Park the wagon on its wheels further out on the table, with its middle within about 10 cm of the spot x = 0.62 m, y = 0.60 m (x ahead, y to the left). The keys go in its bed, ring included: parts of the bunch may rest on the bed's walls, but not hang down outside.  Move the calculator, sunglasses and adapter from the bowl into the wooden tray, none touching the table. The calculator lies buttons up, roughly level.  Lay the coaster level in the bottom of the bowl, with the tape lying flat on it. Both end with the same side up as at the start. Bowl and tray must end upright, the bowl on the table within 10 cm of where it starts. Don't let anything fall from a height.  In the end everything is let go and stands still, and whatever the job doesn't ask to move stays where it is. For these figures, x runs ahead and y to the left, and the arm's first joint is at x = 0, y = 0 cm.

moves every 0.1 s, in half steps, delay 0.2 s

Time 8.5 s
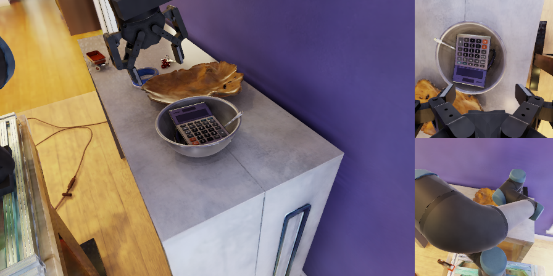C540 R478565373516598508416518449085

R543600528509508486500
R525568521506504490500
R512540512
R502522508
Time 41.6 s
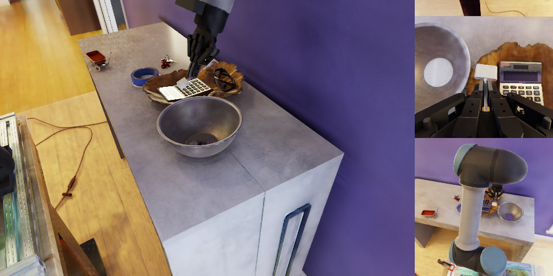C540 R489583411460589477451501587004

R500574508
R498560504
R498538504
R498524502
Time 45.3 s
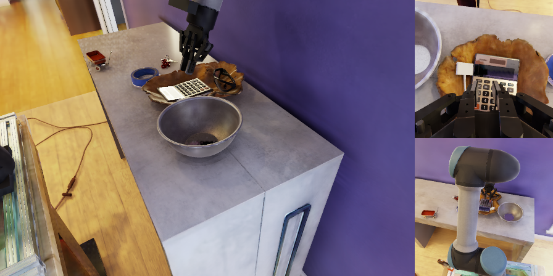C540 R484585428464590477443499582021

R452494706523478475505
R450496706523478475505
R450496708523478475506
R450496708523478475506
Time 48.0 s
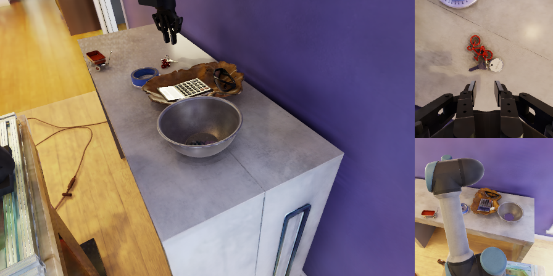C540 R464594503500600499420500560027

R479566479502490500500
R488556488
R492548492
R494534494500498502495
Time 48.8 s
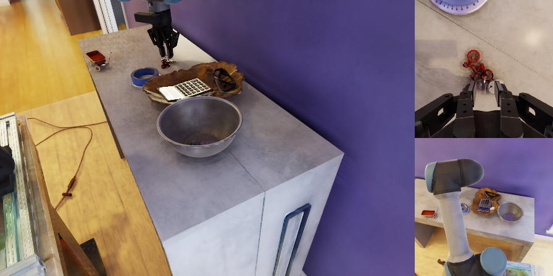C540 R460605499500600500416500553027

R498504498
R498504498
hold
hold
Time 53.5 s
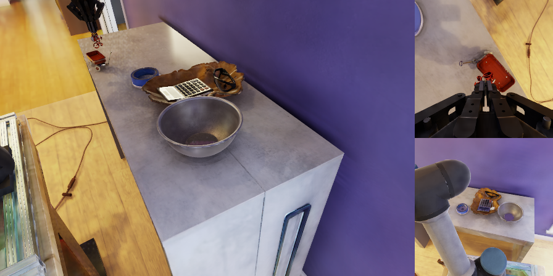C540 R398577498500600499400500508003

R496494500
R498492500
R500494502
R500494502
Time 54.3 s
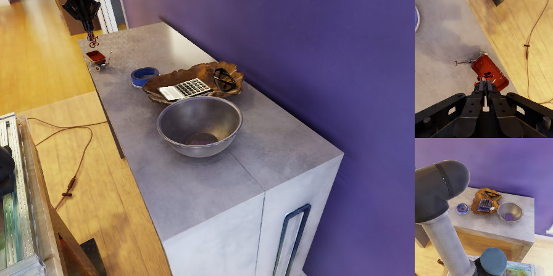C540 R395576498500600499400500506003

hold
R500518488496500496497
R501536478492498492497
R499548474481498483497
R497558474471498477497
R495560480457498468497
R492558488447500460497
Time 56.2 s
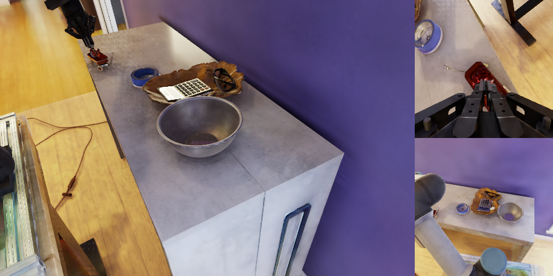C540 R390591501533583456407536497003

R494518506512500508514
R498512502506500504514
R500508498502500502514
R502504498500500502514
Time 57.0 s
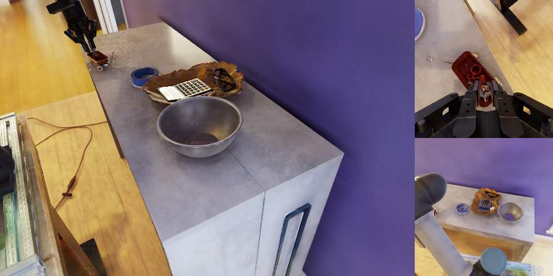C540 R387596504526590465404528500017

hold
hold
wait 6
R506480498507476514511
R514462495515452527511
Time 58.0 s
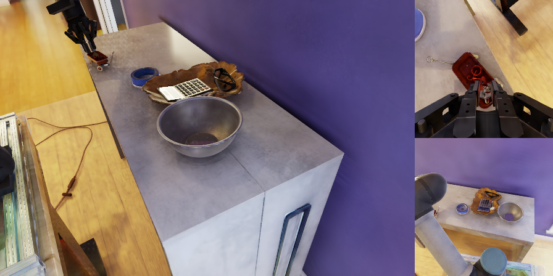C540 R388596503527590465404529501017

R520462489523430537528
R525466485526414545528
R527480483530406549536
R529490481532402549535
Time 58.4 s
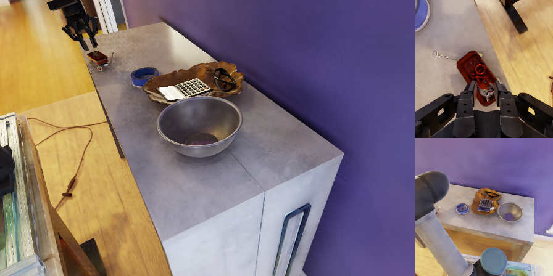C540 R389593503523593473403520486027

R525504483530410545534
R523516485527420541529
R516534489519442529516
R510550490513462520511
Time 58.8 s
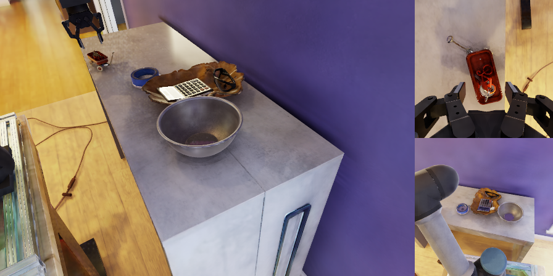C540 R392591501512599490411506455057

R506560494508478510500
R504566496504488506500
R502566496502494504500
R500562496
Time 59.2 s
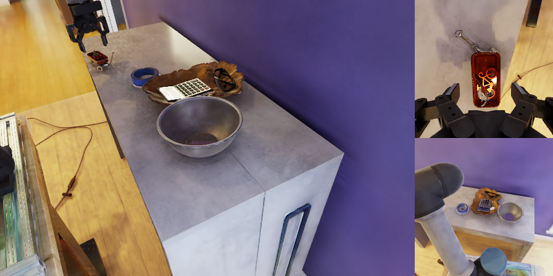C540 R394596500501600500423501436074

R500548496
R500536496
R500524496
R500518496
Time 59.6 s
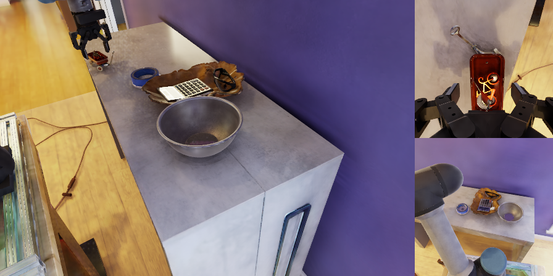C540 R394602500500600501425500434074

R500512496
R500508496
hold
hold
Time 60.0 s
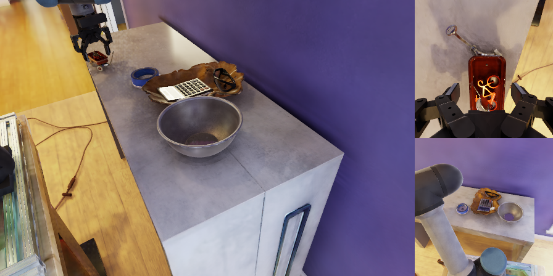C540 R394604500500600500425500434074

hold
R500496502500500498460
R500496502500500498460
R500496502500500498460
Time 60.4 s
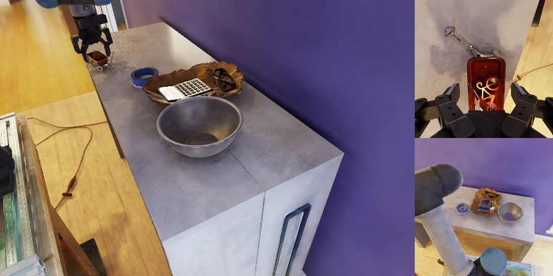C540 R394605499499600500425500434074

R498496502
R498496502500500500460
R498496502500500500460
R500496502500500500460
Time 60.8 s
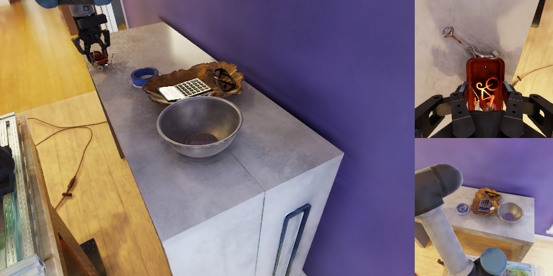C540 R394605499500600500425500434046

R500496502500500500460
R500496502
hold
hold
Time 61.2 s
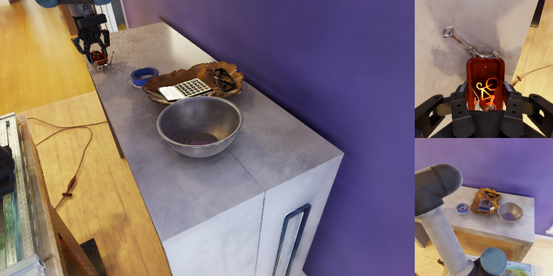C540 R394605499500600500425500434046

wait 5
R510468506
R518434513
R554436544
R591446573
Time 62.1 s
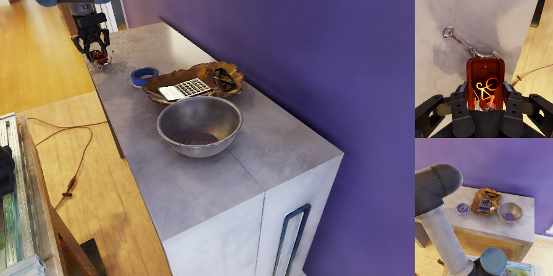C540 R394603500500600500425500434046

R622466601
R644484617
R656496626
R661504628
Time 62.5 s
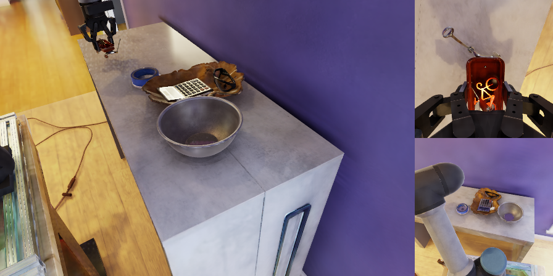C540 R403596508500600500425500434046

R665508630
R665510630
R650524616
R632536601
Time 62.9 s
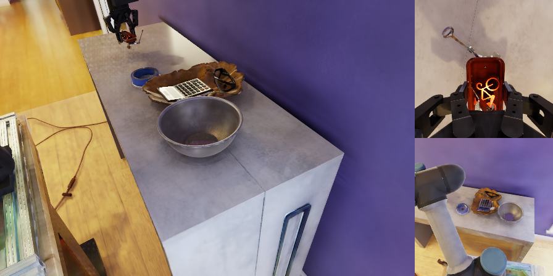C540 R422594524500600500425501434046

R594550569
R561560542
R533558521
R516554507
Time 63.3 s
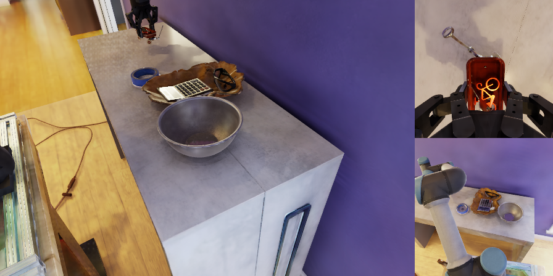C540 R437597537500600500425501434046

R508542500
R504532498
R504524498
R504518498
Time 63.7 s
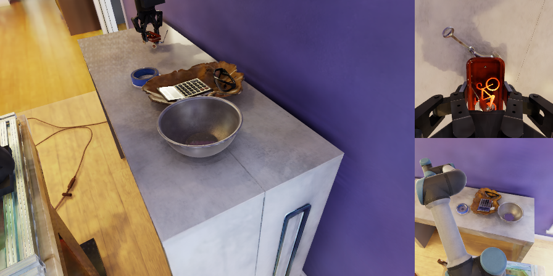C540 R440602539500600500425500434046

R504514498
R502508498
hold
hold
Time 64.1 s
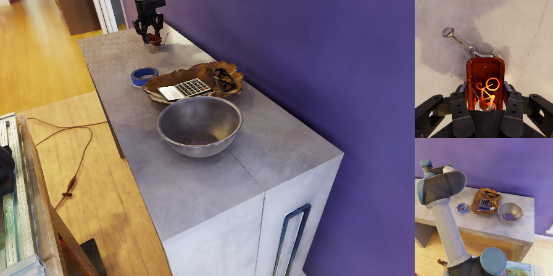C540 R440604538500600500425500434046

hold
R500496500500500500526
R500496500500500500526
R500496500500500500526
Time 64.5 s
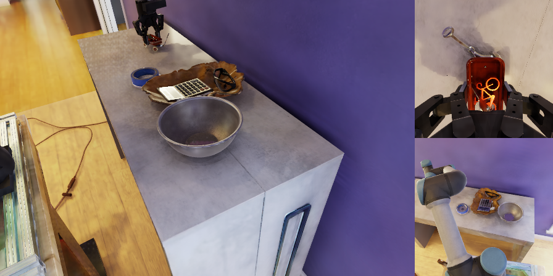C540 R441605538500600500425500434046

R500496500500500500526
R500498500500500500523
R500498500500500500508
R500498502
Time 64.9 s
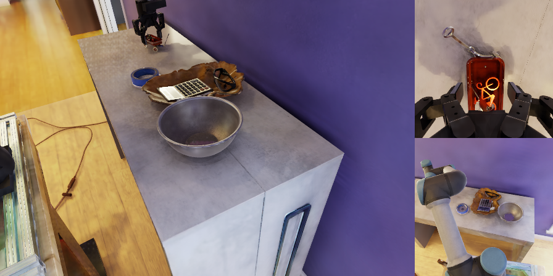C540 R441605538500600500425500434068

hold
hold
hold
hold
hold
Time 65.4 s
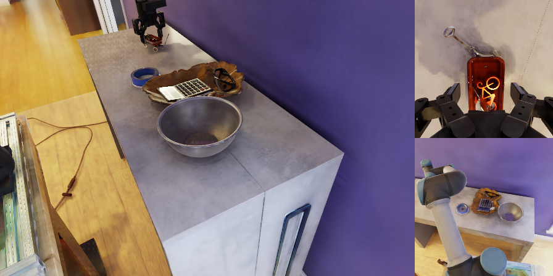C540 R441604538500600500425500434072

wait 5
R498462498
R498422498
R507400476500518500500
R514388454502534500500
R529410407502570500494
R541438365502602500494
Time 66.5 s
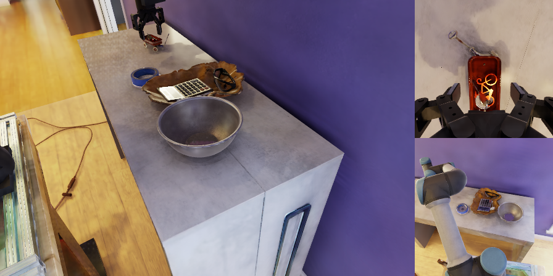C540 R441600538500600499424499434072

R550462330500628500490
R557478308500644500490
R560486294500652500492
R562492288500656500492
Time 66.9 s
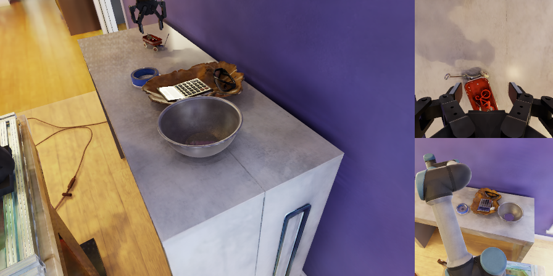C540 R445590524500600499405500468066

R562494286500658500492
R562494284500660500492
R562496284500660498491
R562496284500660498492
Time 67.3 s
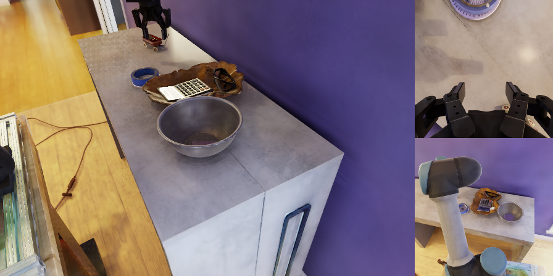C540 R453589499499600499405500532058

R546496338502622498495
R530496389502584498500
R516496437502548500500
R507496466500524500500
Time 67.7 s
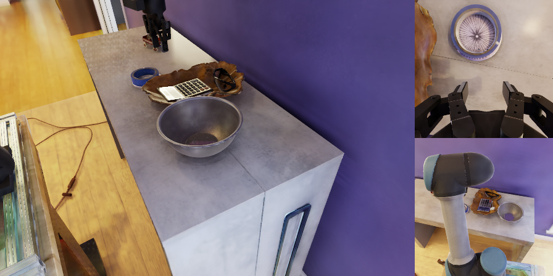C540 R460589475499600499442500581050

R503496484500510500500
R502496492
R500498496
hold
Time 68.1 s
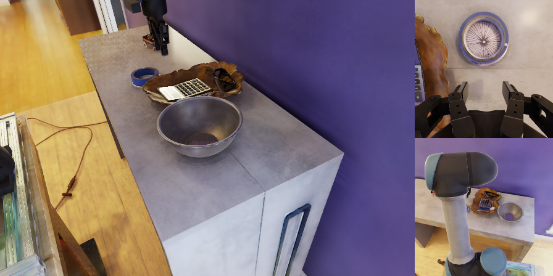C540 R461589469499600500455500589050

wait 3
R504530500496504510500
R508562500491510520500
R510586498489512524494
R508602498489512526494
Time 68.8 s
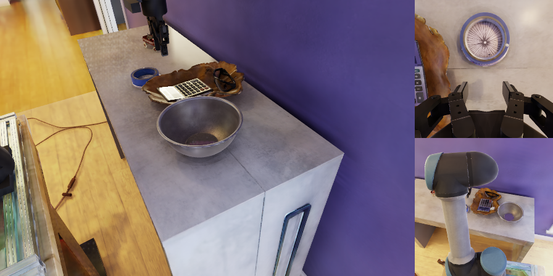C540 R462589469499600499456500590050

R504604498491510520494
R500600498494506512490
R496584496496504508500
R492568496
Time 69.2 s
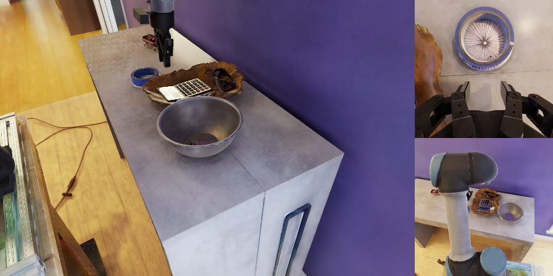C540 R462600468489599496459500591044

R482546493
R470530489
R457520484500504502500
R445514480
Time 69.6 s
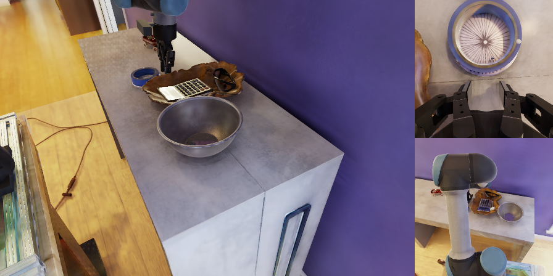C540 R462607468488599495460500592040

R437508480500506500500
R433504480500508500500
R431502479500508500500
R429500479500508500500
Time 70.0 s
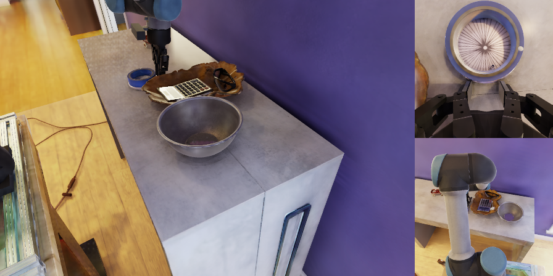C540 R456609466487599495462500592040

R429500477500508500500
R427500477500508500500
R427500477500508502500
R427500477500508502500
